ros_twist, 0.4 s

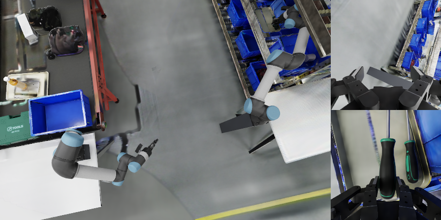R 862 -1235 240, 25 0 -97, -23 -97 -6, 29. L -47 128 273, 50 -58 -64, 41 -49 77, 85. Camera -89 52 1650, 21 -4 -98, -19 -98 0

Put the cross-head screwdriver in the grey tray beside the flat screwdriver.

right_twist: {linear: {x: 0.000, y: -0.006, z: -0.027}, angular: {x: 0.00, y: 0.00, z: 0.00}}
right_gripper: {position: 0.000}
left_twist: {linear: {x: 0.000, y: 0.000, z: 0.000}, angular: {x: 0.00, y: 0.00, z: 0.00}}
left_gripper: {position: 0.085}
